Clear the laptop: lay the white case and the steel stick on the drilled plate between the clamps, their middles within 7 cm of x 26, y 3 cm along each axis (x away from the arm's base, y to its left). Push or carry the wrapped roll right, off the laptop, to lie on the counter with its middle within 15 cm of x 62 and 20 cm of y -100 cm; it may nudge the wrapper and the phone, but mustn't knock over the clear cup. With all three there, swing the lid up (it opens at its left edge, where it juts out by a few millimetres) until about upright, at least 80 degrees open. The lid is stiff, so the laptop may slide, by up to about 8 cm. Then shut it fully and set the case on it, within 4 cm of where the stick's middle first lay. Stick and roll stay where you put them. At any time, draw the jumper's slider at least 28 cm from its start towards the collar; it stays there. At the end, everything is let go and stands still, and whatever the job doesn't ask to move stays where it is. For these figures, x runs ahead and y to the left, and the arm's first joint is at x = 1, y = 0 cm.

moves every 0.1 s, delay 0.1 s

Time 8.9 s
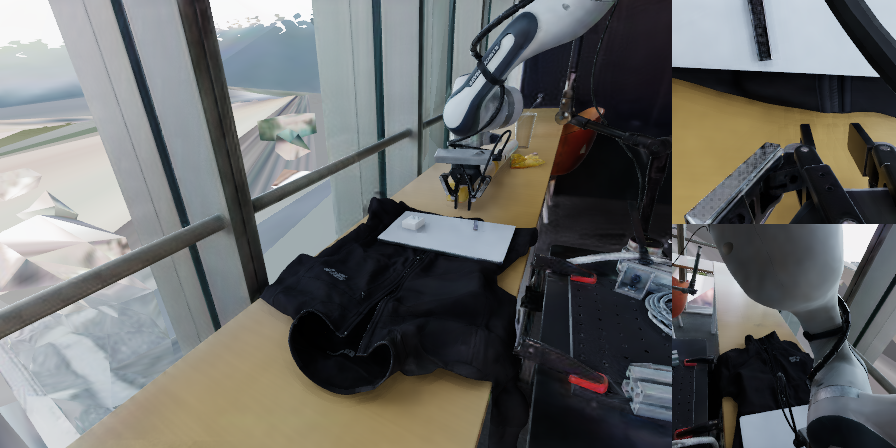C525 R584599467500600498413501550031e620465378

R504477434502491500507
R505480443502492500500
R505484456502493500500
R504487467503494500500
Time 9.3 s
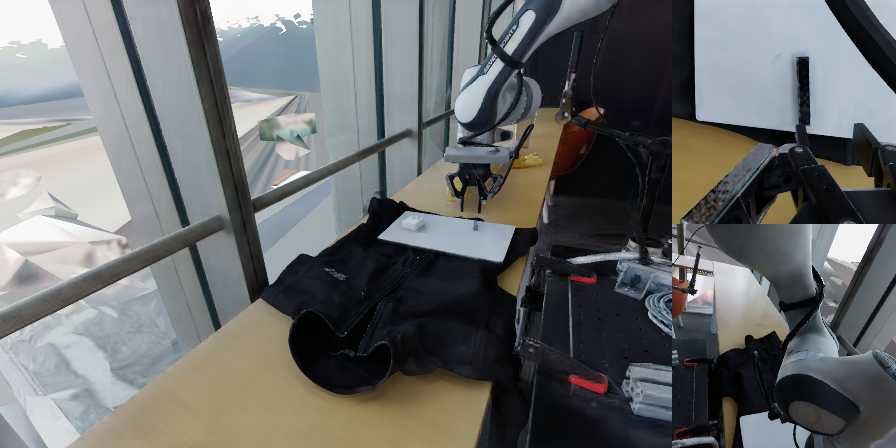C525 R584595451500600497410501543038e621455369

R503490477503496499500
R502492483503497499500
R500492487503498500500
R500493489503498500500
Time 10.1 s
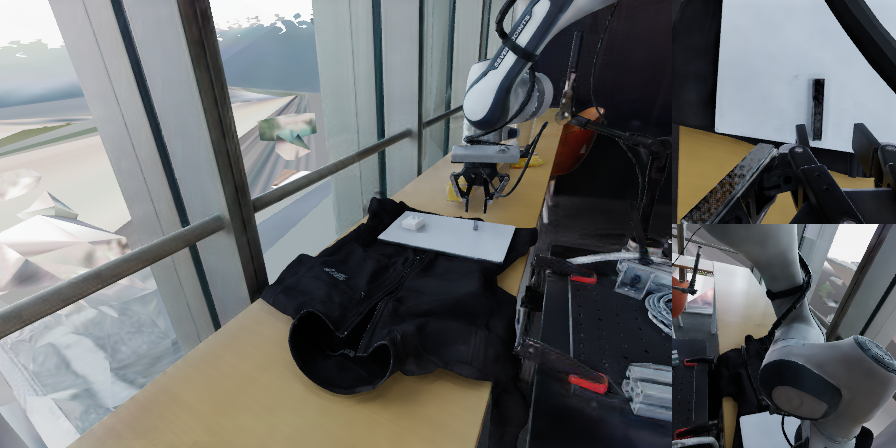C525 R584593446499600499408500540038e623451366

R501498493
R501500497
hold
R500502502
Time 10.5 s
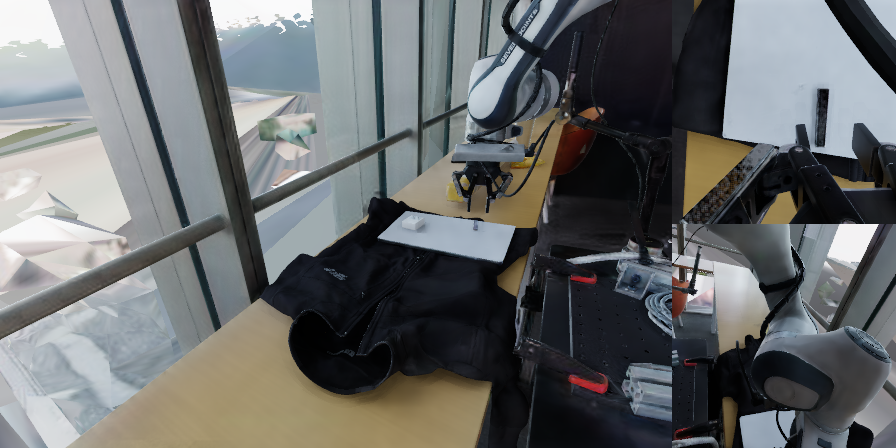C525 R585591444500600500408500539038e623449364

R499502503
R499502503
R499502503
R499502503
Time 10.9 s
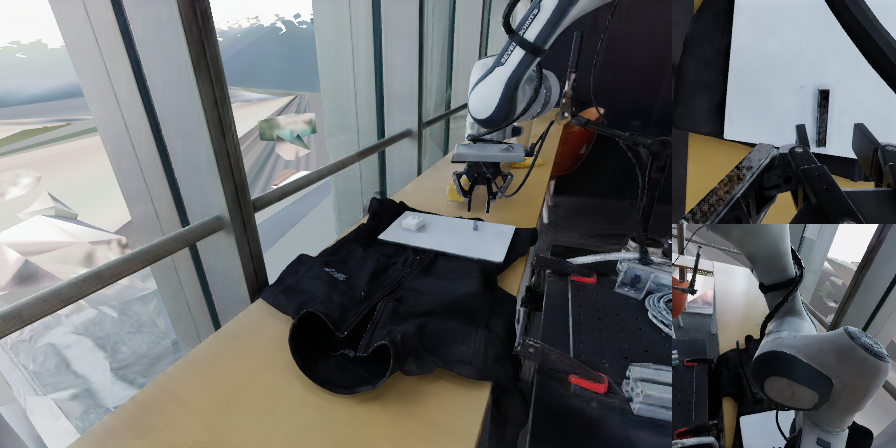C525 R585591444500600500408500540038e623449364

R499502503
R499502503
R499502503
R499502503
R500502502
R500502502
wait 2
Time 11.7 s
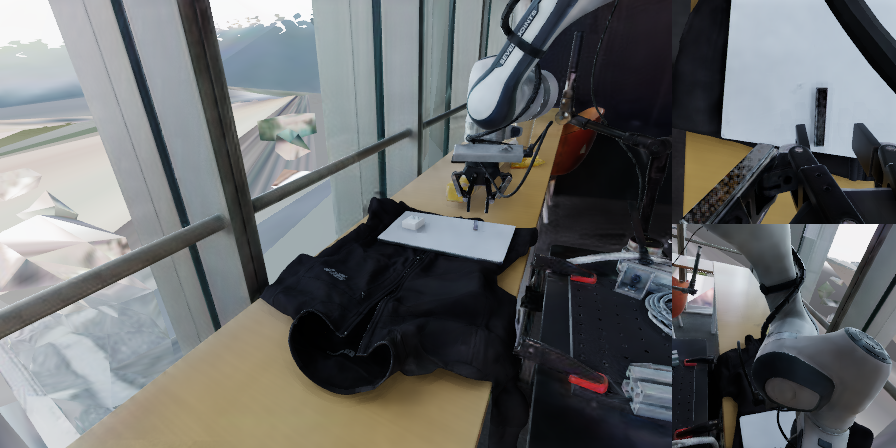C525 R584592444500600500408500540038e623449364

hold
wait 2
R501503499
R501507500
R501515500
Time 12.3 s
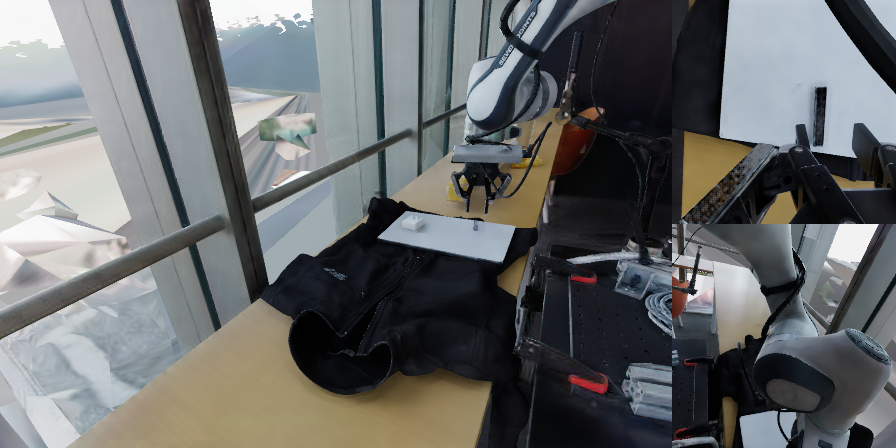C525 R584592445500600500408500540038e623450365

R501520501
R500521503
R499520503
R498516503
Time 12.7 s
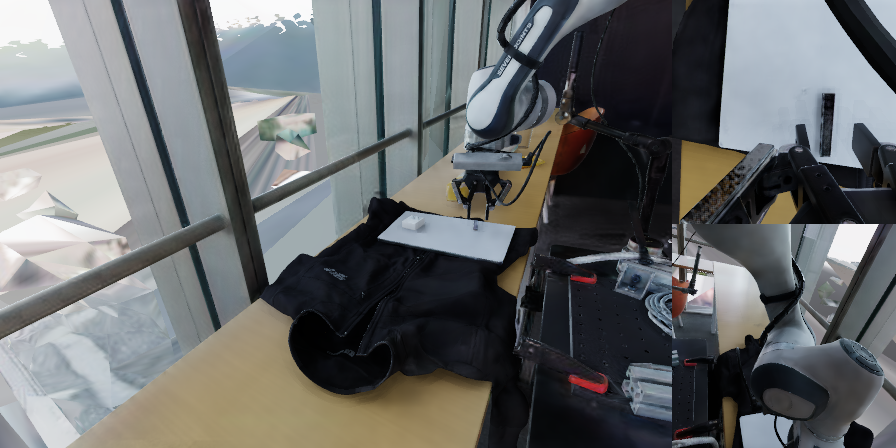C525 R585597444500600500408501540038e622452366

R498513503
R498509502
R498508502
R498508502
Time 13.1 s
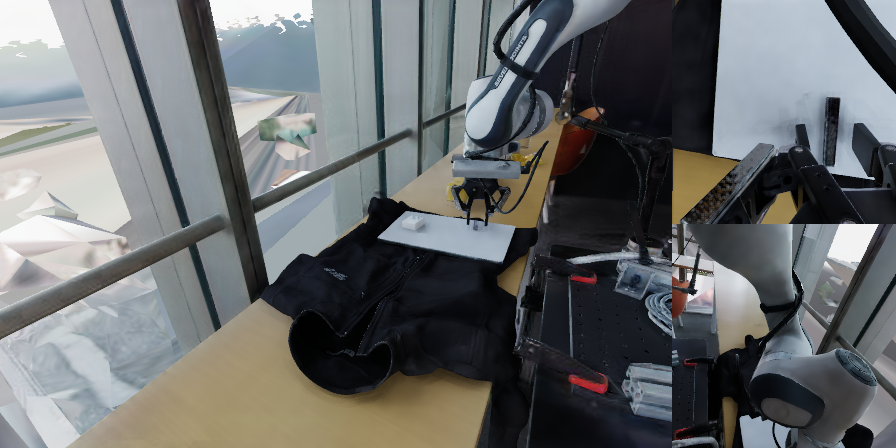C525 R585601445501600500408501540038e621454368

R498507501
R498506501
R498505501
R498505501
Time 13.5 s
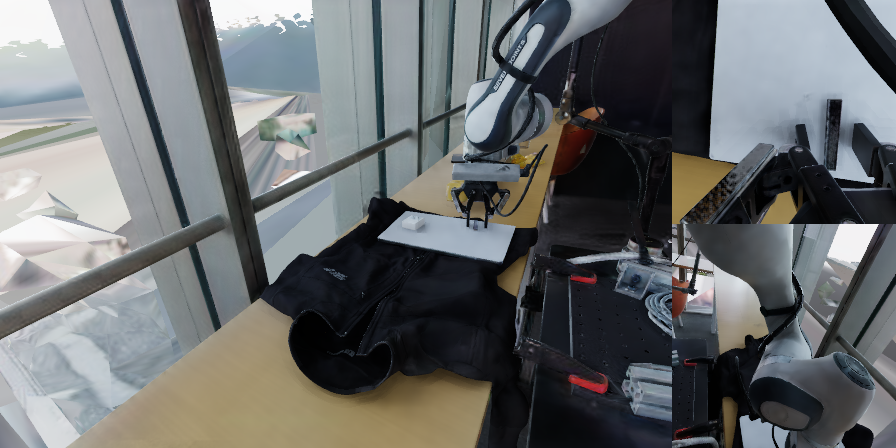C525 R585602445501600500408501540038e620455369

R498505501
R498505501
R498505500
R498505500500499501463
R498505500500499501463
R498504499500499501466
R499504498500499501476
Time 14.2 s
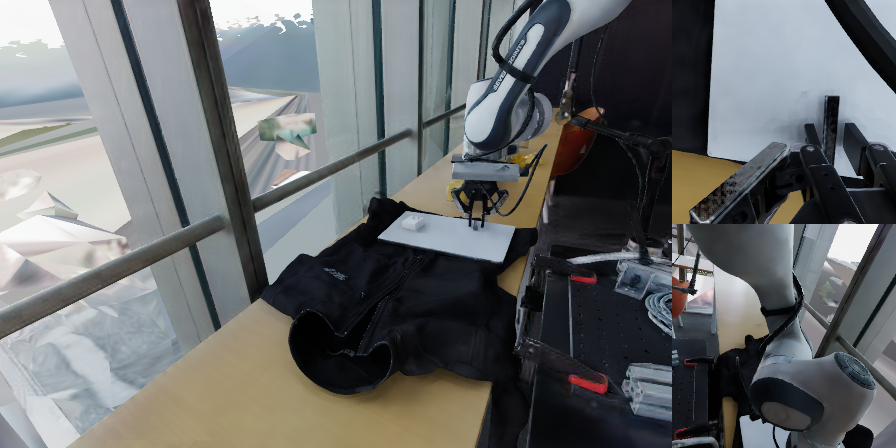C525 R585602445501600500408500540020e620455369

R498505497500499501486
R498505497499499501491
R498505497499499501491
R498505497499499501491
R498505497
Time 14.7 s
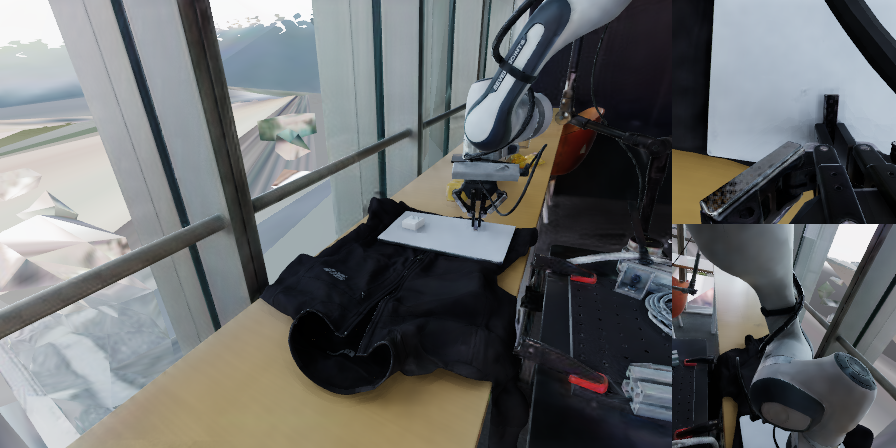C525 R585602446500600500408500540009e620455369

R498505497
R498505497
R498505497
R498505497
R498505497
R498505497
R498505497
R498505497
R498505497
R498505497
R498505497
R499500496
R499496495
R499483492
R500470489
R502454482
R506440473
R512440451498501498491
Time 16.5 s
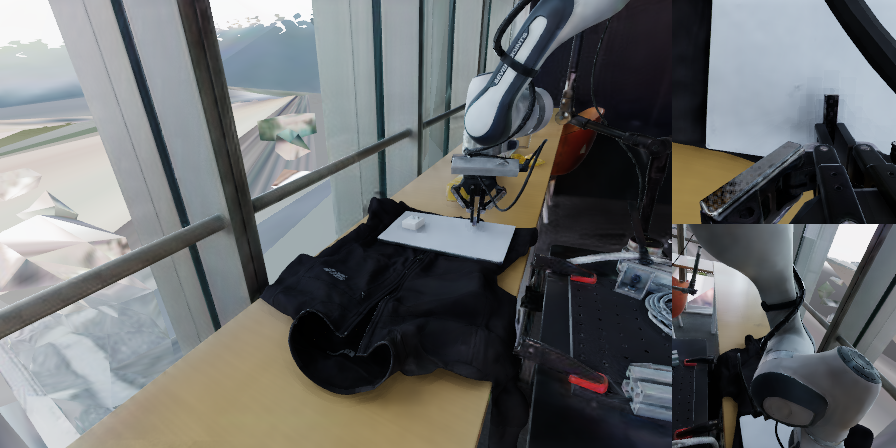C525 R584598446499600501408499540009e622453367

R517444432497503497491
R522460413497505496491
R526473402497506495491
R529482398497507495491
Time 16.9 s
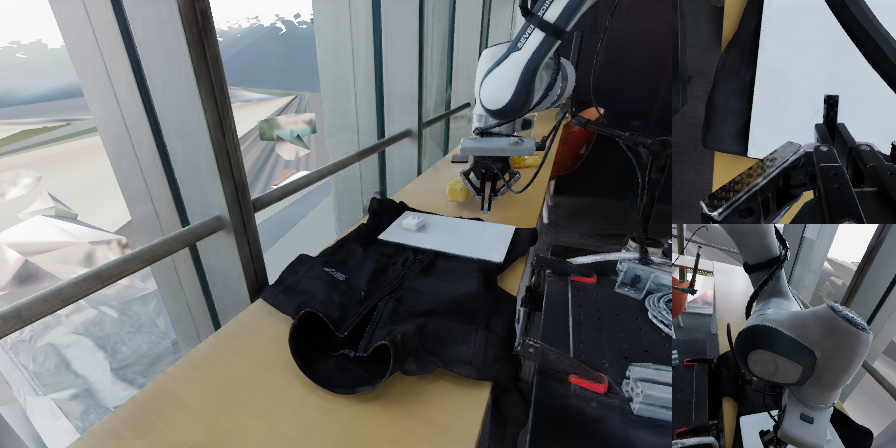C525 R586586432501600499409501542009e627442355

R530486399498507495491
R529487402499507496491
R528487404500507497491
R527487405500508498491
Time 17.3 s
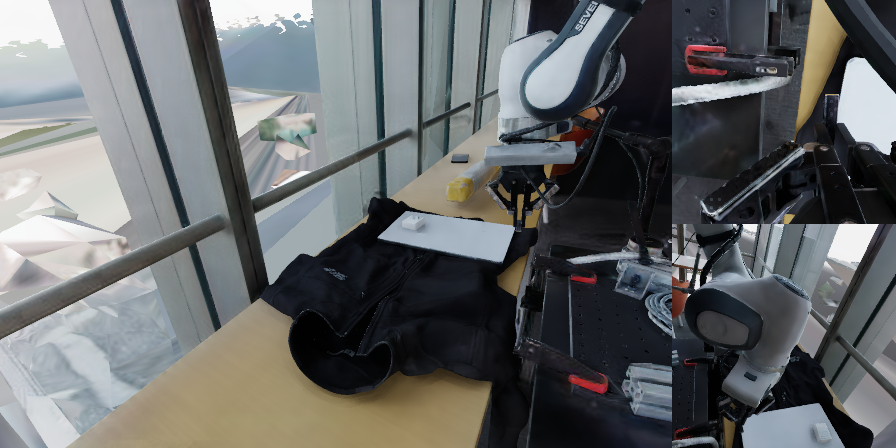C525 R592585404508600495412509547009e632434341

R526487405500508498491
R525491407500508498491
R525496410500508498491
R521507427501506499491
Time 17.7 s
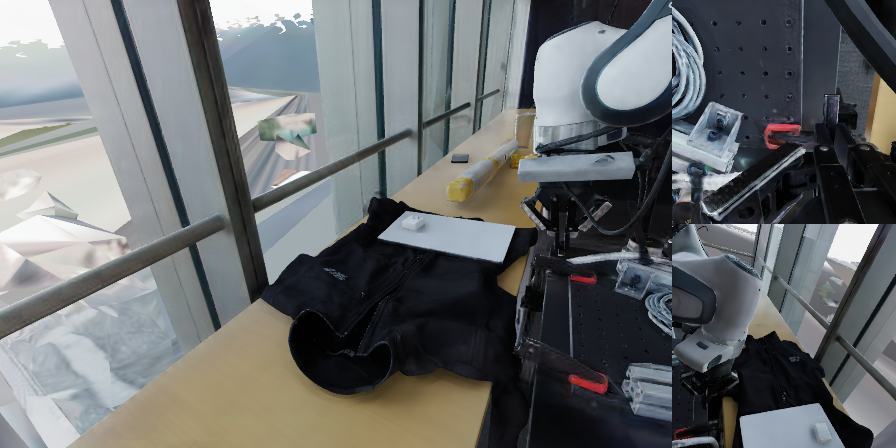C525 R598585378512599491417514553009e640430329

R517516443501504501491
R512527462501503502491
R508535474500503502491
R505535483500503501491
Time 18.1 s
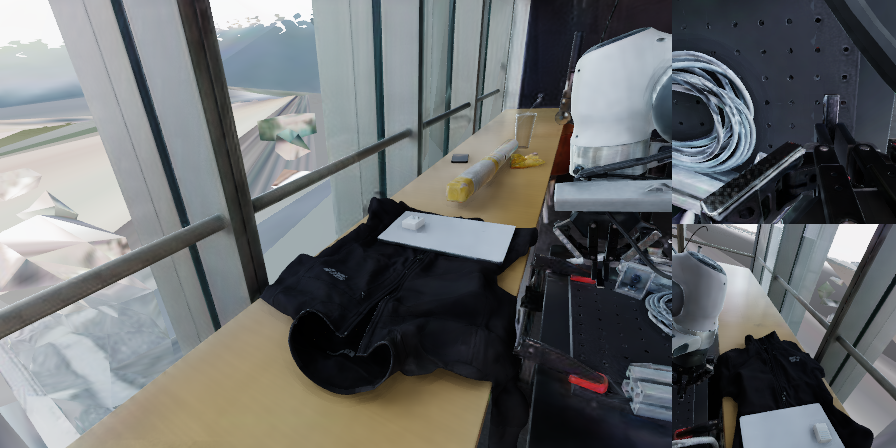C525 R603591361511599493418513555009e640429326

R503533489
R502526493
R501521496
R500514500
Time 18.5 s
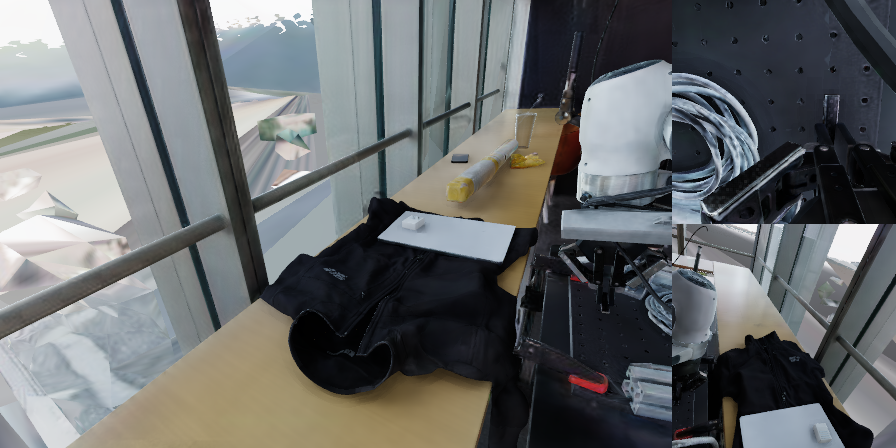C525 R603599358511599492418513556009e633432333

R500510502
R501505502
R501502502
hold
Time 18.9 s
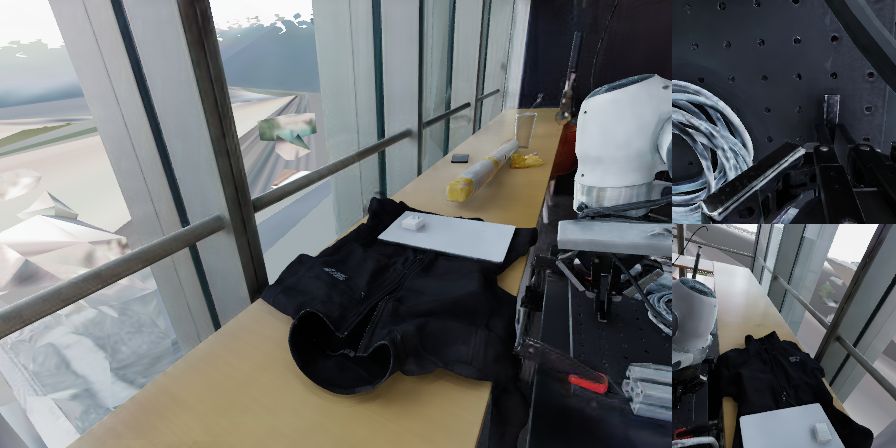C525 R603602358511599492418514556009e629434337

hold
R501499501
R502499500
R501499500
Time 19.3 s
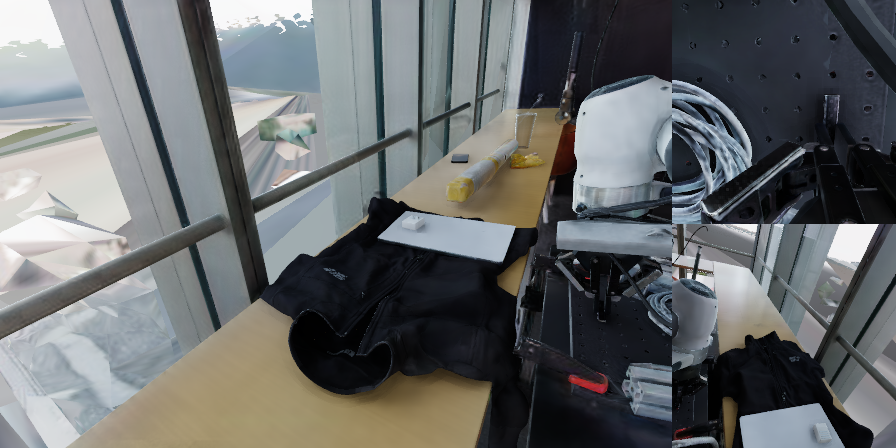C525 R603603358511599492419514557009e628434337

hold
R500499498
R501499498
R501499499
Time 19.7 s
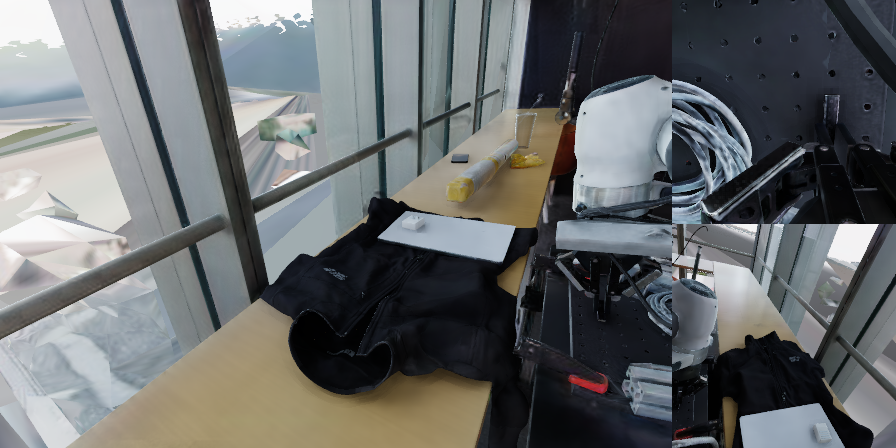C525 R603603359511599492419514557009e628434337

R501499499
hold
hold
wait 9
R501499500500500500517
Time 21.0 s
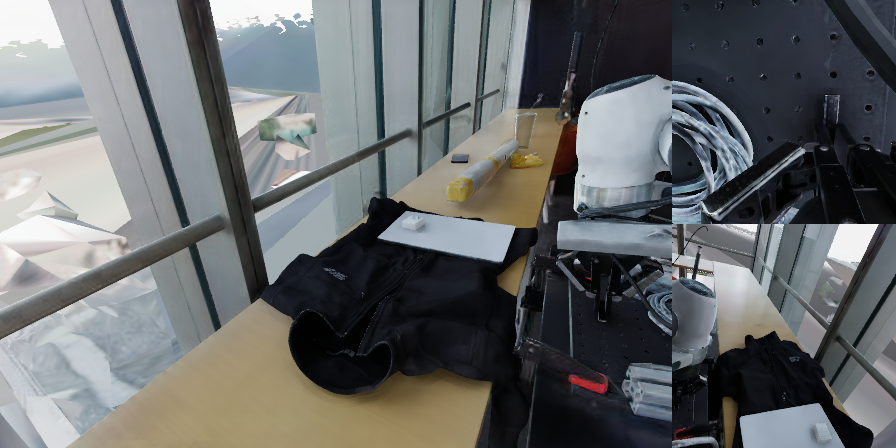C525 R603602358511599492419514557009e628434337

R501499500500500500517
R501500500500500500516
R500500500500500500507
hold
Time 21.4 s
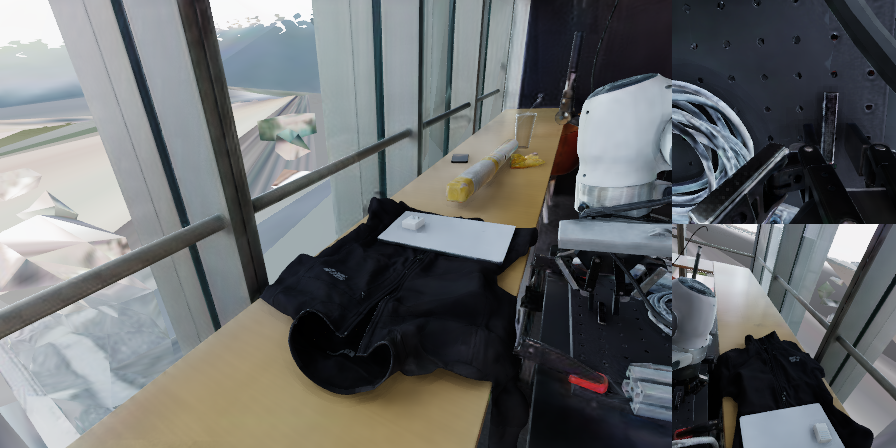C525 R603602358511599492419513557027e629434336

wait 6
R500495501
R499490502
R498474503
R499460503
R492447515
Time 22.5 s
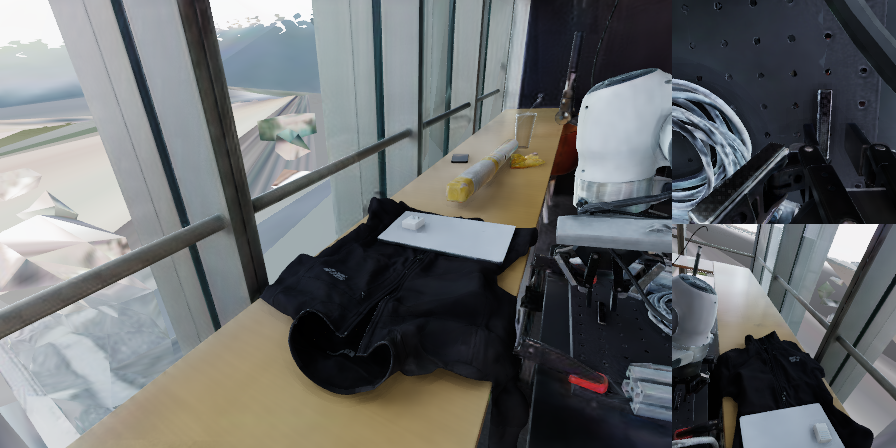C525 R603600359511599493419513558027e632432333

R486439526499500501500
R472452547499501503509
R462468562498503505509
R456486573496504505513
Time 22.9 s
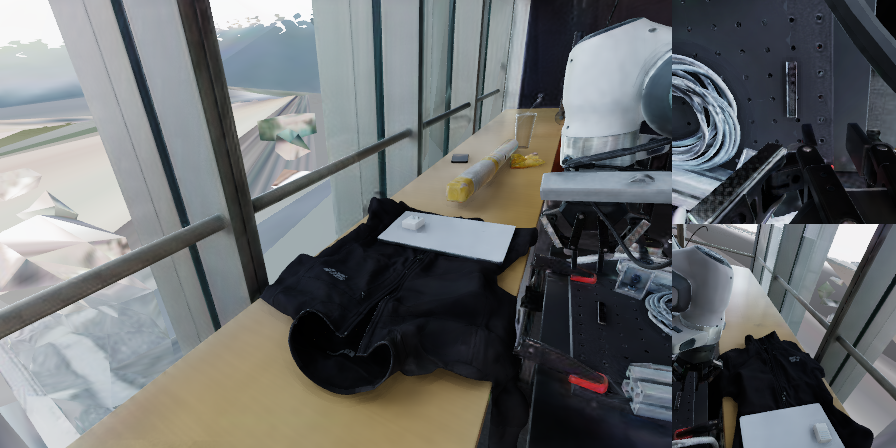C525 R597585368509599495420510559032e643429323

R453500578495504504506
R450510580494503503510
R447516580493503503506
R445518580493503503511
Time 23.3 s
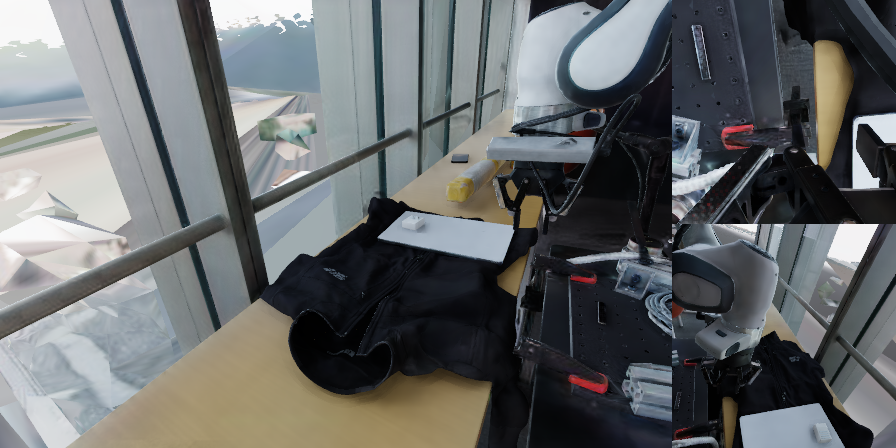C525 R584578391502600496422504563045e638431331

R444518581493503504507
R443518582494503504510
R443518582494502505505
R442519581494502505511
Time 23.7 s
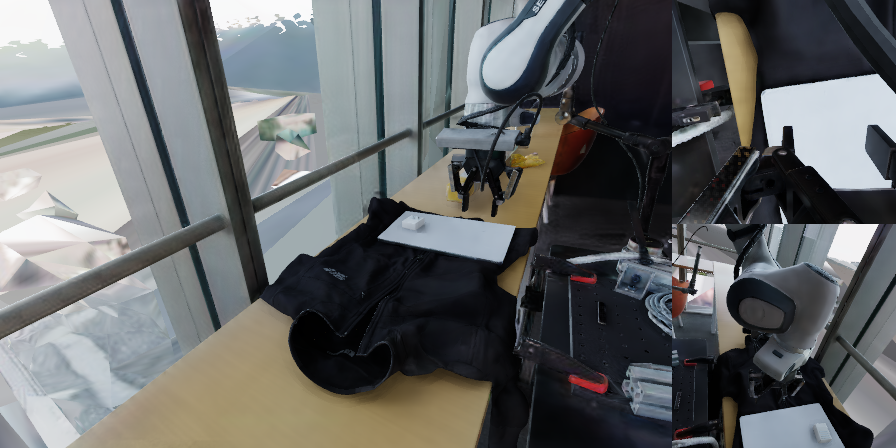C525 R568579418496600495425500567060e625439347

R442520581494503506507
R446525574494502504508
R449530567494501503500
R457535554494499502500
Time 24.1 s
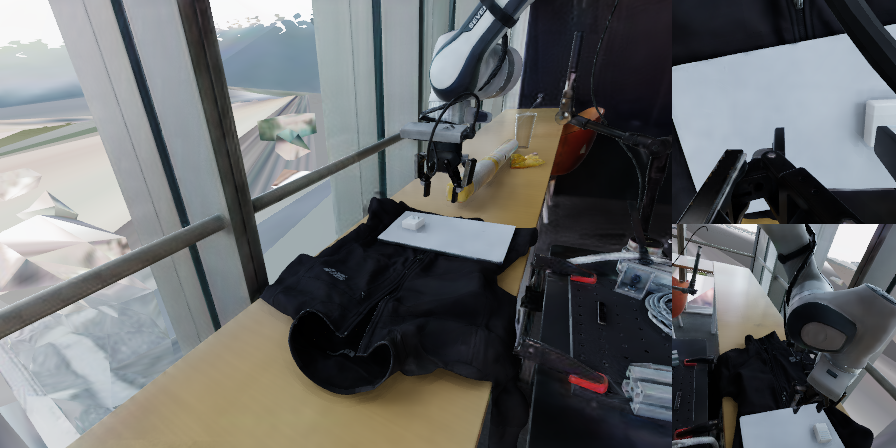C525 R556579438493600495428498569068e617449359

R463538543494499502500
R472535529494498502500
R478529520495498502500
R484522510495498502500
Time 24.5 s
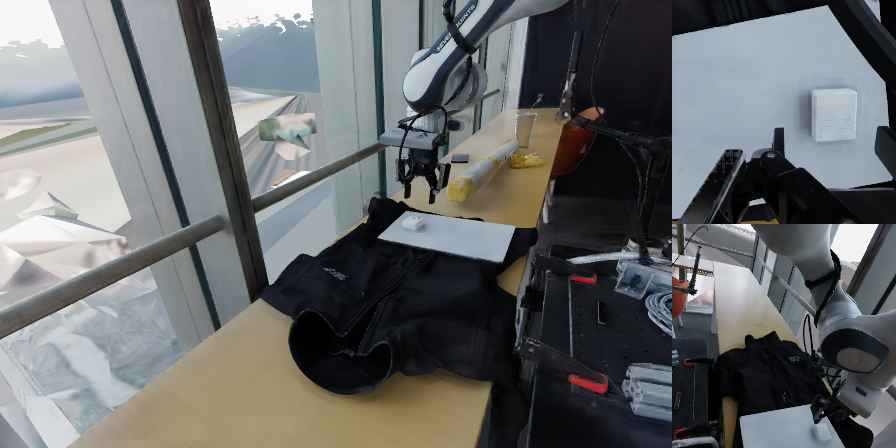C525 R548585451492600494428498569068e611461368

R489516504495499502500
R492514499495499502500
R494513497495499502500
R495513496495499502500
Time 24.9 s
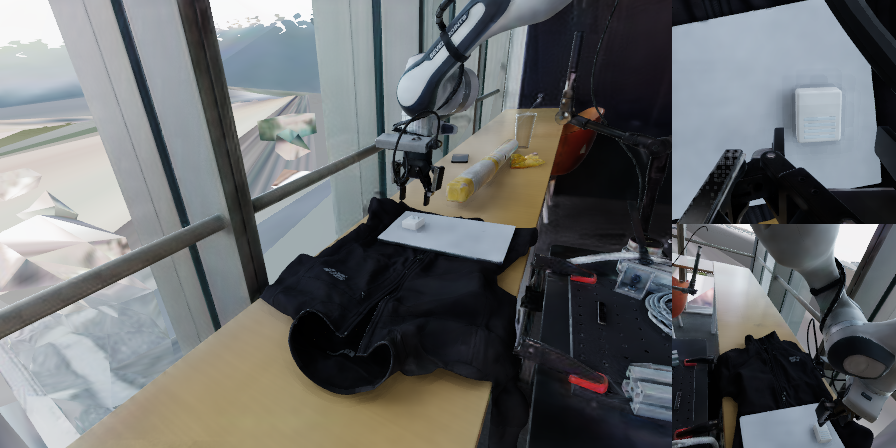C525 R546587454492600494428498569068e609465370

R495513496495499502500
R496512497496499501500
R497509499497499501500
R498505500
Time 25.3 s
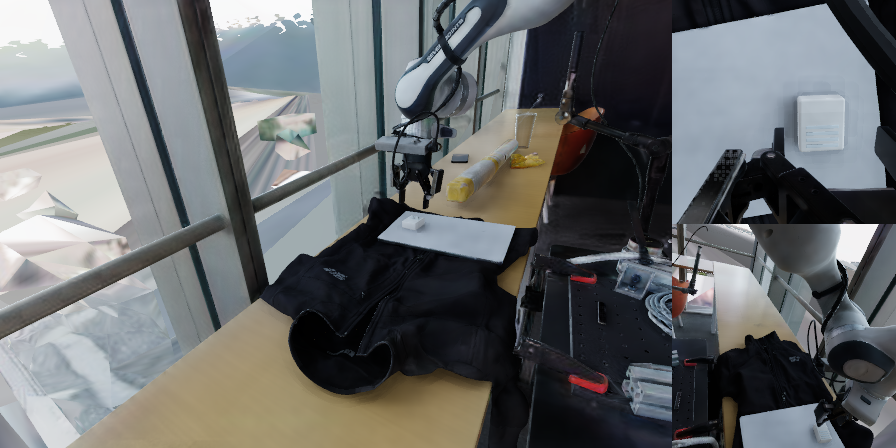C525 R545589453491599491428500569068e609466371

R498501500
R499498500
R499497499
R500498498
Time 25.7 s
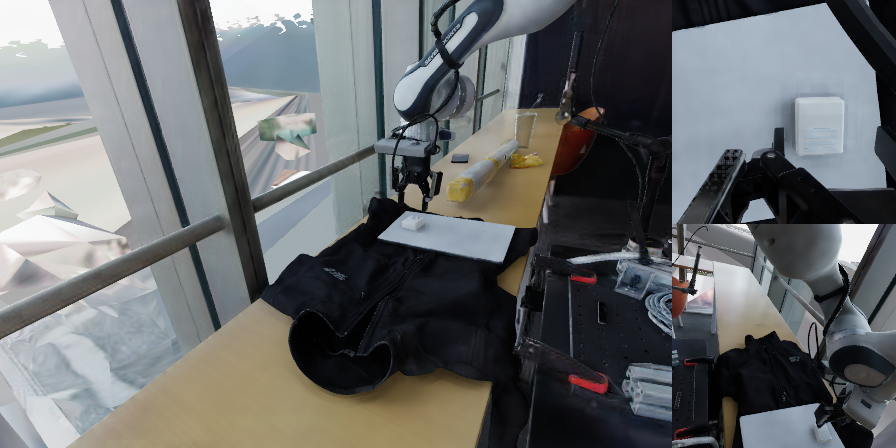C525 R544590453491599490427500569068e609468372

R501499498
R501499498
R502499498
R502499498
R502499498
R502499498
R501499498
R501499498
R501499498
R502499499
R501498499
R501498499
hold
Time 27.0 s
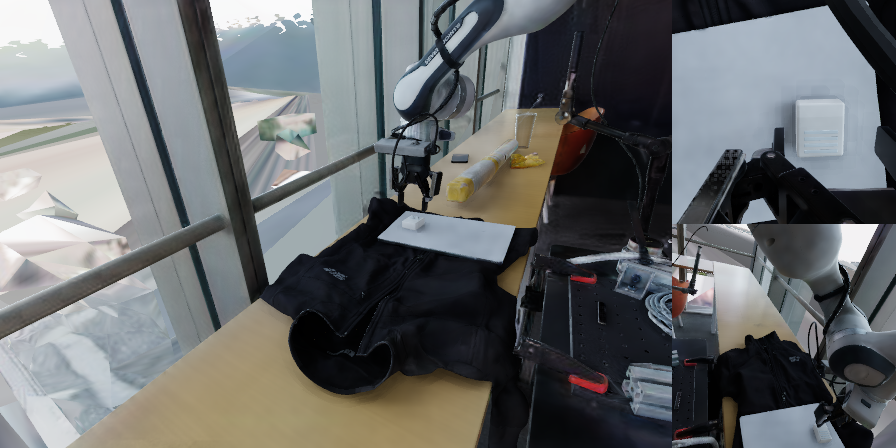C525 R544590453491599489427501569068e609468372

hold
hold
hold
hold
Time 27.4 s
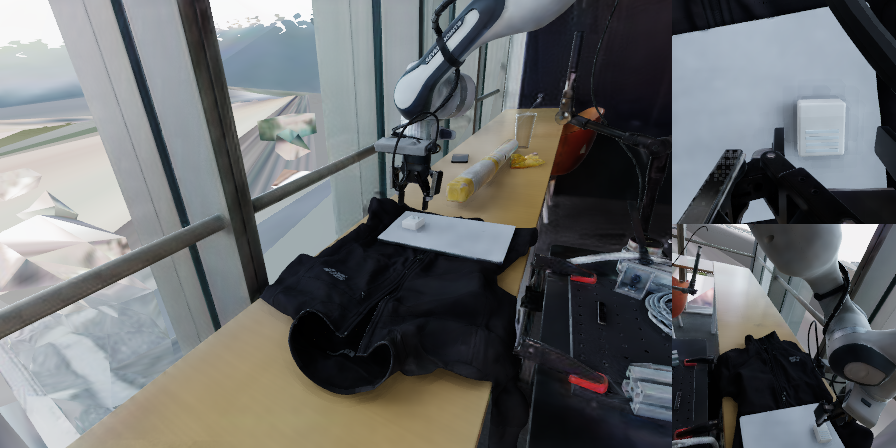C525 R545590452491599489427501569068e609467372

hold
R501506502
R502512503501499500500
R503519504
R502523506
R501525508
R499522509501498501500
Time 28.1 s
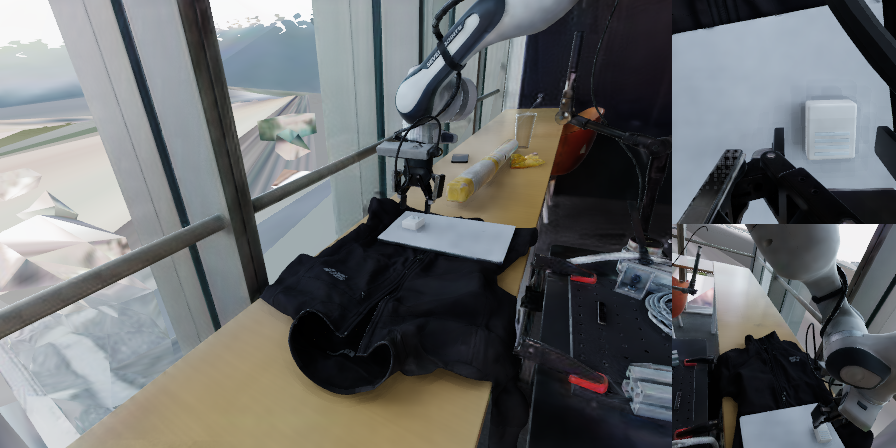C525 R546593451491599489427502569068e609468372

R498520509
R496517509
R494516510
R493515510
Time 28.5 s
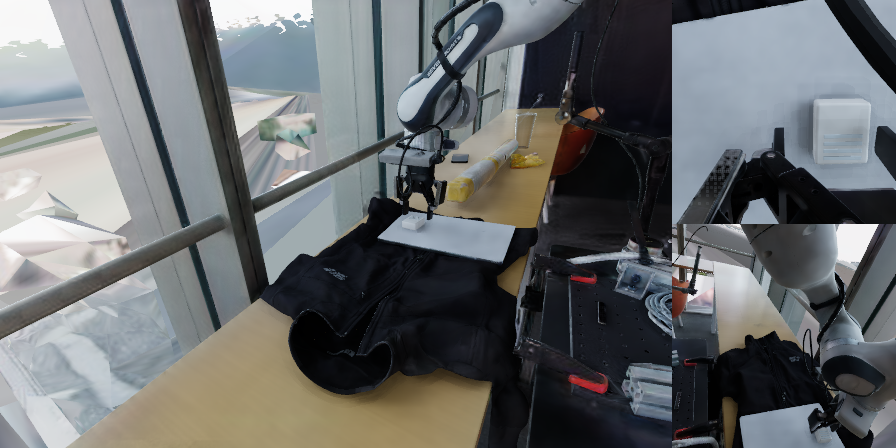C525 R547597451492599488427502568068e608470373

R493514510
R493514510
R493512511
R492510511
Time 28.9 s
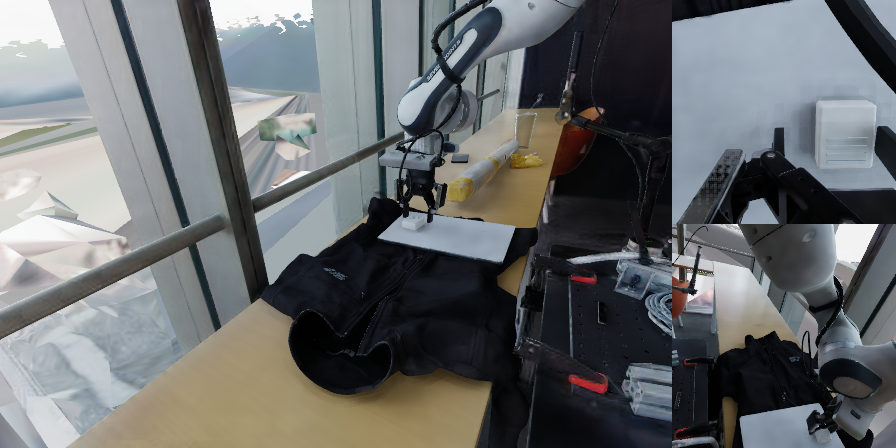C525 R548599451492599488427502568068e608470374

R492509511
R492508510
R493506510502499502460
R493505510502499502460
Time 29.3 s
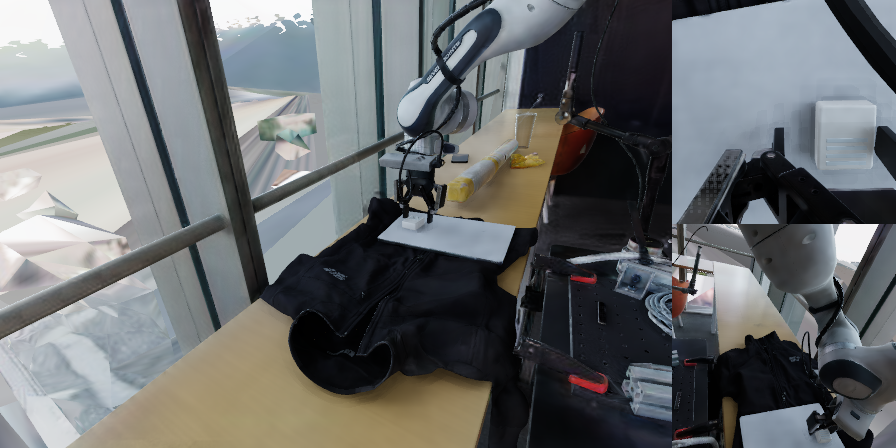C525 R547599451492599488426502568066e608471374

R494505509501499501460
R495505507501500501460
R495505507501500501460
R496505506501500501460
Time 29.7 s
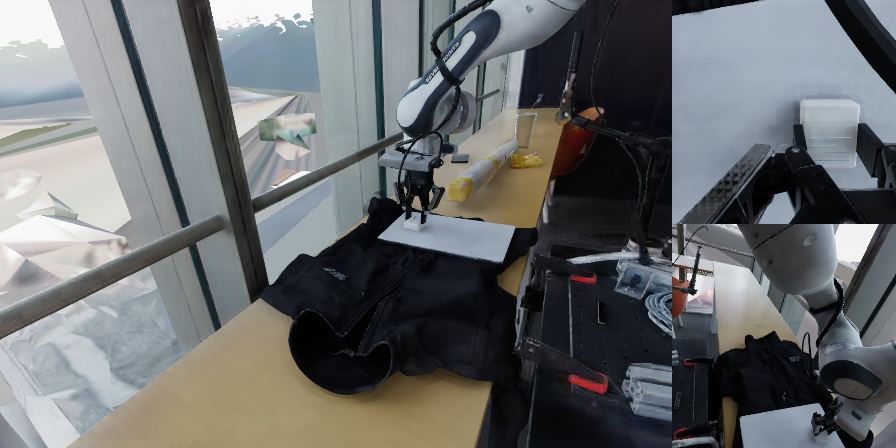C525 R547599452492599489426501568041e608471374

R496505506501500501460
R497505505500500501460
R497505504
R498505502
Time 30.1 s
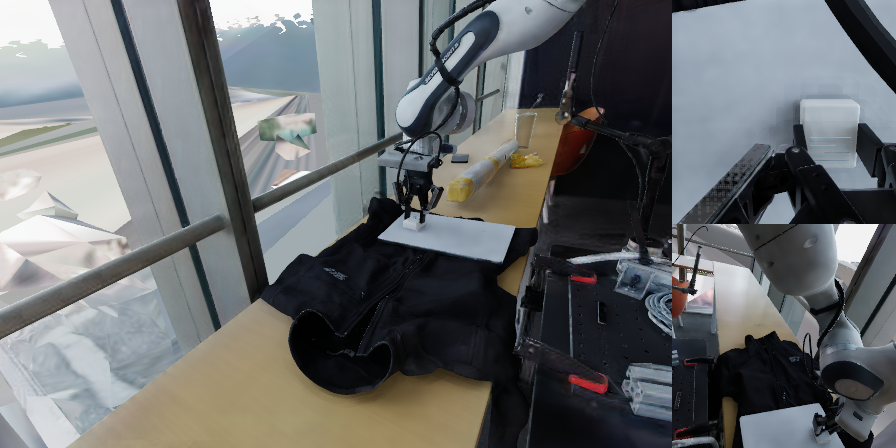C525 R546599453491599490426500568041e608472375

R499505500
R500505499
R500505498
R501500497
